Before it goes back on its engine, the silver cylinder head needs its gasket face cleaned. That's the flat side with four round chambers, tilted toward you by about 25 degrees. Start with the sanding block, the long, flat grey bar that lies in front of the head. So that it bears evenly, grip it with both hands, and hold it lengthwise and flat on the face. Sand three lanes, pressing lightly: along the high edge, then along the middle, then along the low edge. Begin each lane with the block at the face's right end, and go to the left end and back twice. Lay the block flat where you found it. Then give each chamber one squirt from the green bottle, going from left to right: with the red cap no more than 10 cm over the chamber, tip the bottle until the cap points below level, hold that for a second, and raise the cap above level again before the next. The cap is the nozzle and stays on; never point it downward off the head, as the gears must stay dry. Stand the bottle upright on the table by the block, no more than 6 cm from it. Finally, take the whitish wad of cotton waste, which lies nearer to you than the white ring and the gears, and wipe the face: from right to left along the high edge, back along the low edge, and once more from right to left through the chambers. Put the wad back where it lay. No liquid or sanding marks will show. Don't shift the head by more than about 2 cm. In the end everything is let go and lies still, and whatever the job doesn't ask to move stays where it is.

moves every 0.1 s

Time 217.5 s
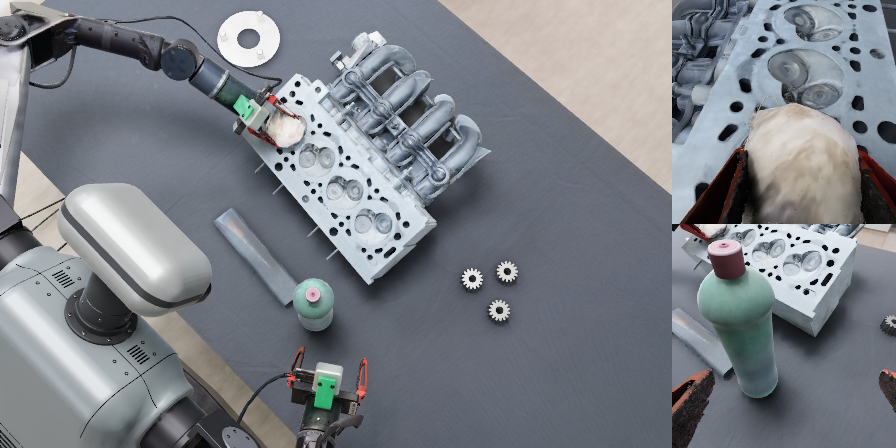C575 R504808272519544588598500479094 L483821379578547459440540431054

L490476516
L486465511
L482459505
L487472504
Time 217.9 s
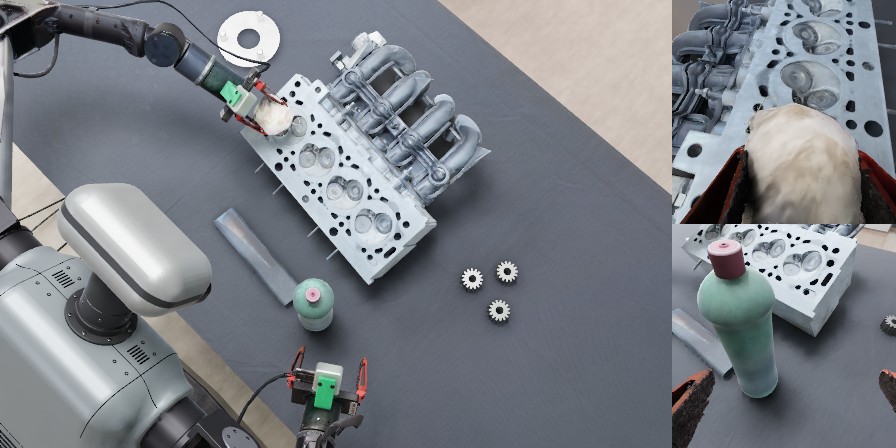C575 R504808272519544588598500479094 L478811382578548461441540430054

L494487506
L498496504
L500498502
L500500500
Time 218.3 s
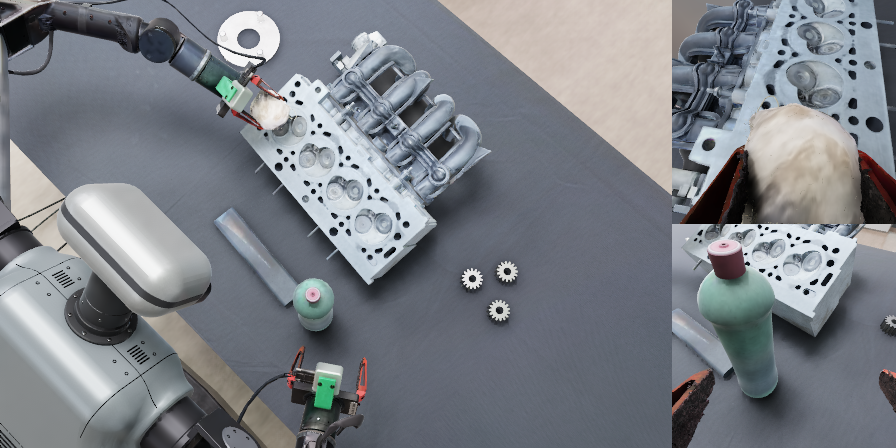C575 R504808272519544588598500479094 L477810383579548462441541430054

L500500500
hold
L501496501
L501496501
L501496501
L500497501
L500498501
L500498501
L500498501
L500498501
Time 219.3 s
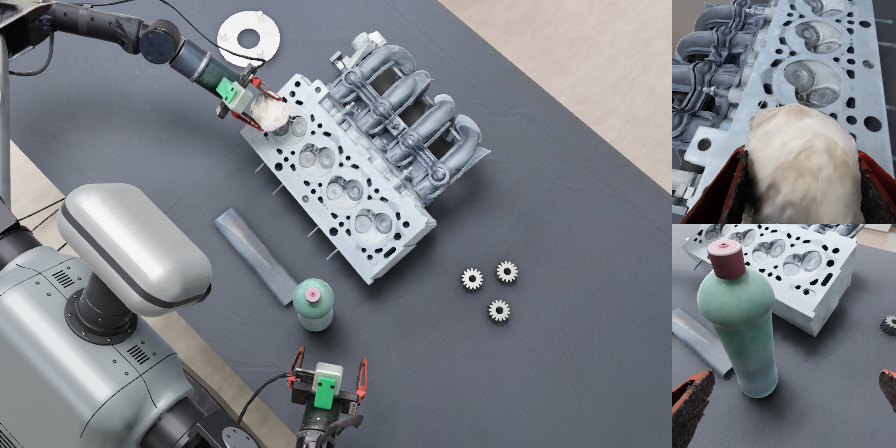C575 R504808272519544588598500479094 L477811383579548462441541430054

hold
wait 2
L493500503498498501490
L485501506497497502490
L471503511496494504490
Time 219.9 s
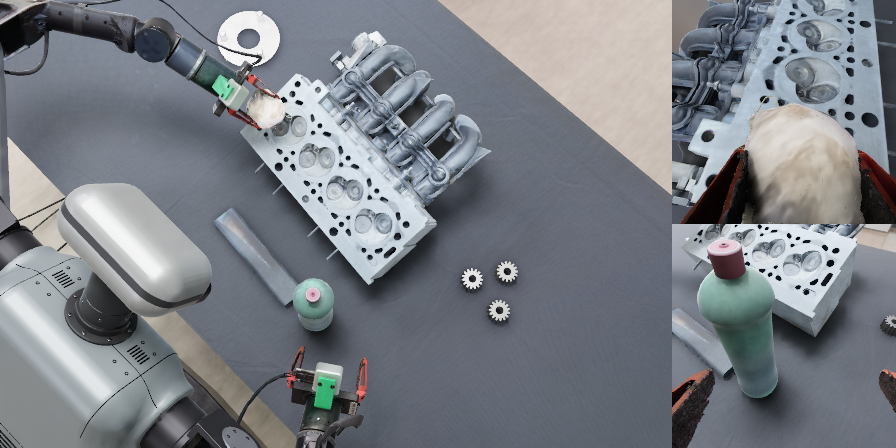C575 R504808272519544588598500479094 L474810384579548463443539428054

L460505514494492506490
L446506520493490507490
L437508523491488509490
L432512524490486509490
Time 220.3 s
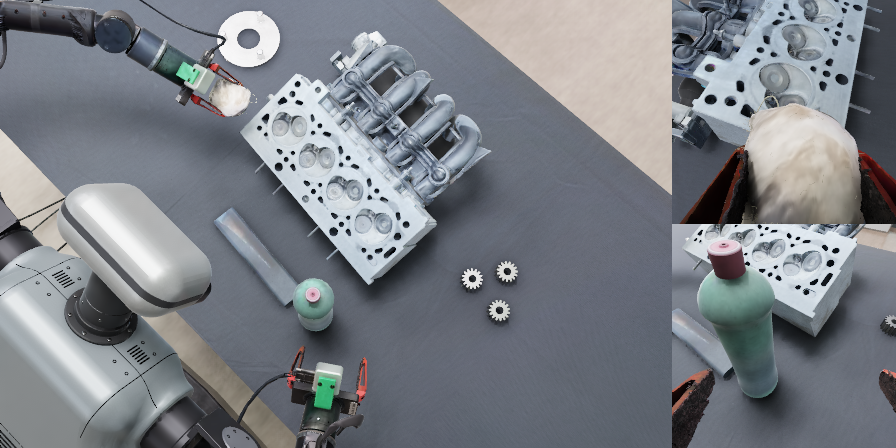C575 R504808272519544588598500479095 L455812392580552468450526417054

L432514524490485509490
L440531520490486510490
L449545517490486510490
L468560508491489508490
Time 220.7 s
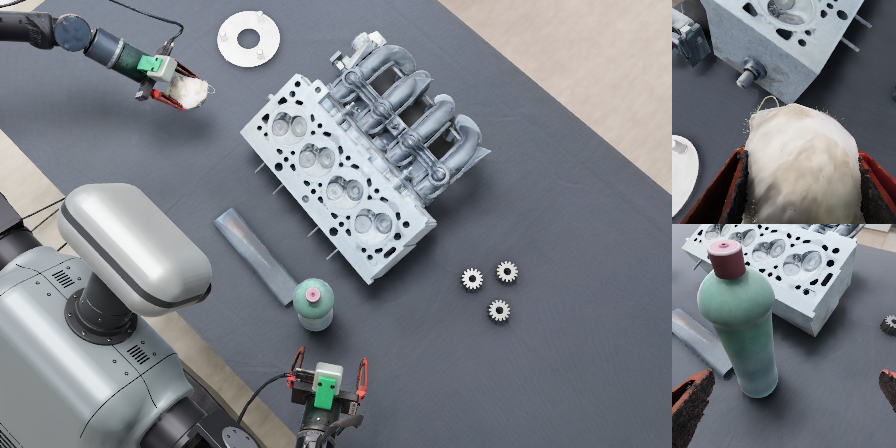C575 R504808272519544588598500479095 L434824399579557476465510407054

L482566503493491507490
L493563498493493506490
L500556493493495504490
L501543494495497503490
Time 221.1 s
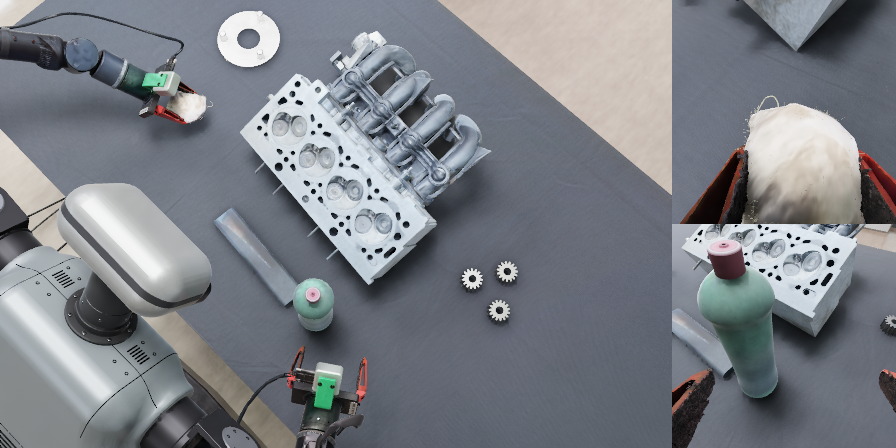C575 R504808272519544588598500479095 L431846401577561480474502404054

L501533494496498502490
L501522496
L500517496
L500510497
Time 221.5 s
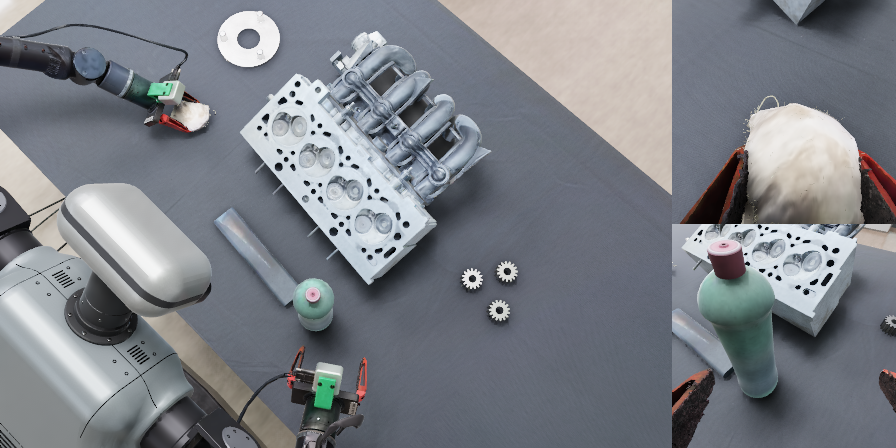C575 R504808272519544588598500479095 L431853400577561480475500403054

L500505498
L500503498500500501540
L500503498500500501540
L500502498499500500535
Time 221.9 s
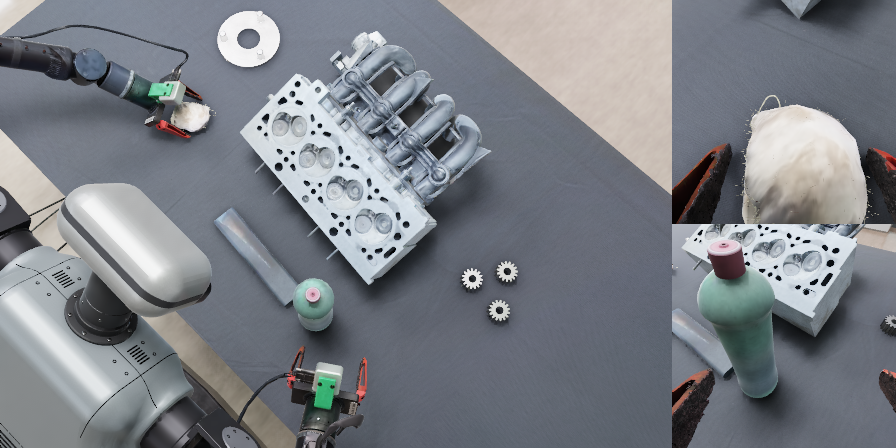C575 R504808272519544588598500479095 L431854401576562481476500403086

L500501498499500500515
L500502497
L500501498
hold
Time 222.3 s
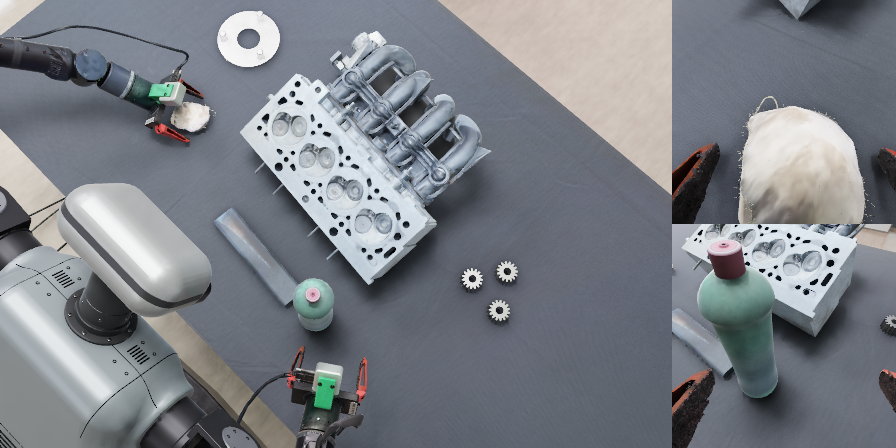C575 R504808272519544588598500479095 L431854400576561480476499403094

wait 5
L498493500
L496486501
L490472501
L484461505
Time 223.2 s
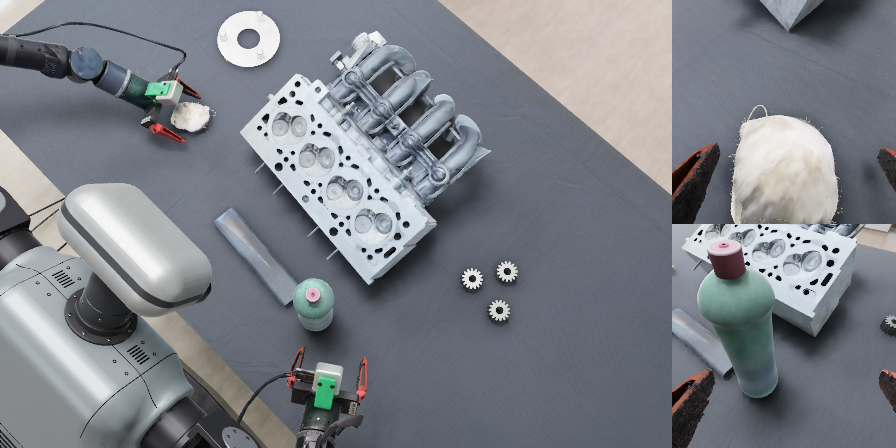C575 R504808272519544588598500479095 L430848398576561478475497403094

L472456499
L463455492
L460461489
L462467491
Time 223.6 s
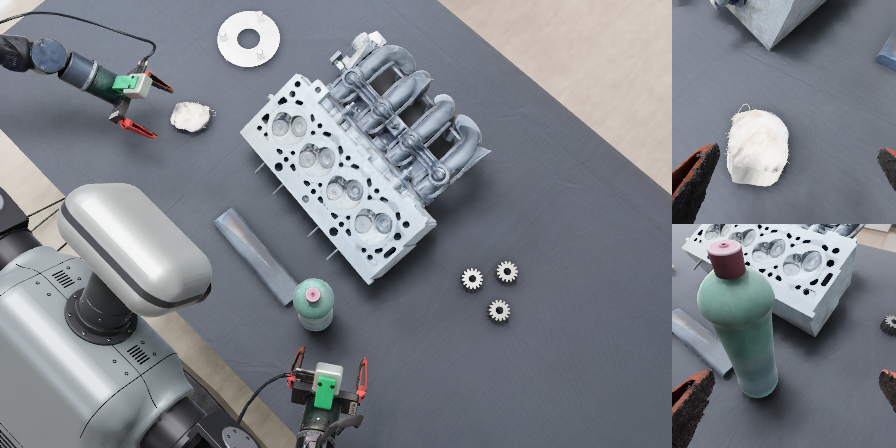C575 R504808272519544588598500479095 L418833394576561478474498403094

L472476493
L480482495
L489489499
L496494501
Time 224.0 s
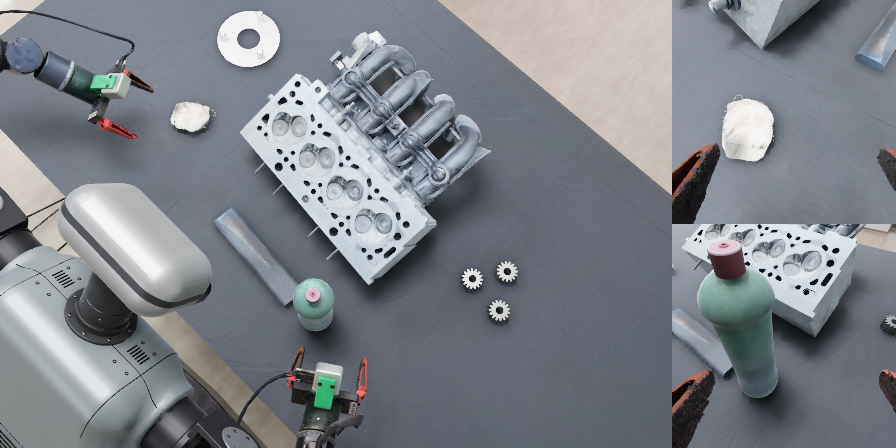C575 R504808272519544588598500479095 L411828391576562480475498403094

L499497502
L500497501
L499498501
L499498501
L499498501
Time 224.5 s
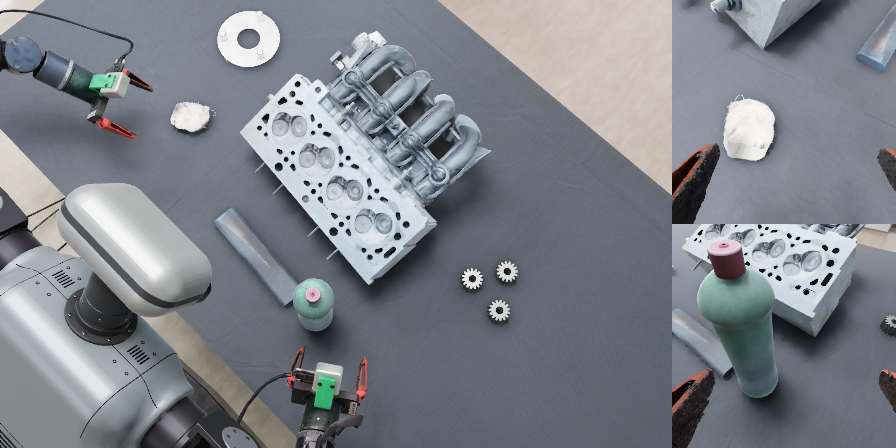C575 R504808272519544588598500479095 L411828392576562480475499403094

hold
hold
hold
hold
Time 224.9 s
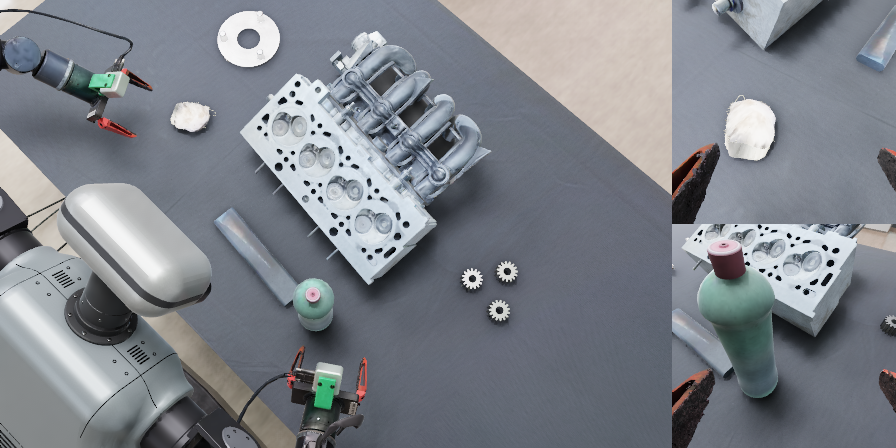C575 R504808272519544588598500479095 L411827392576562480475499403094

hold
hold
hold
hold
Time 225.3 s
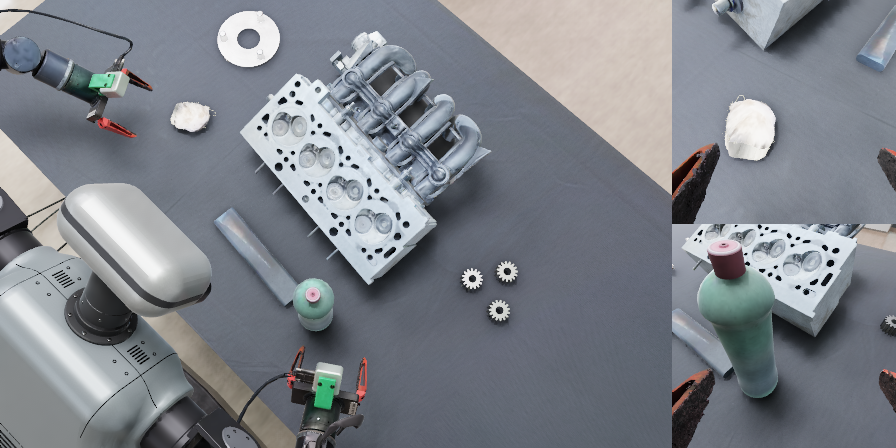C575 R504808272519544588598500479095 L411827392576562480475499403094

hold
hold
hold
hold
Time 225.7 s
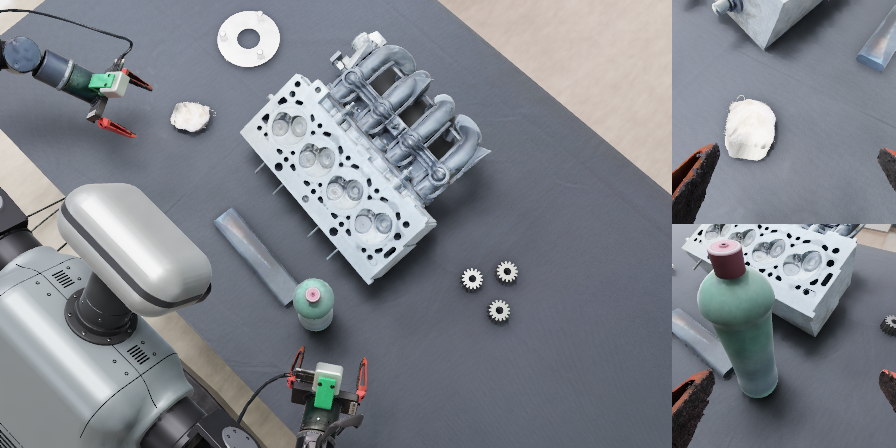C575 R504808272519544588598500479095 L411827392576562480475499403094

done
